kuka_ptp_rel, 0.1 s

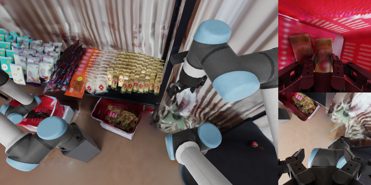R joints -226 -133 107 -62 -90 -5, 108 -204 876, -3 -1 -100, 37 -93 0, 85. L joints -77 -24 109 -151 -117 54, 225 735 182, 15 -55 -82, 7 -82 57, 31. Camera -193 -31 1397, 50 0 -87, 4 -100 2

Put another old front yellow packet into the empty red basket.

L: PTP_REL {A1 0.34, A2 -1.71, A3 0.44, A4 1.39, A5 -0.02, A6 0.30}
L: GRIP(45.1)
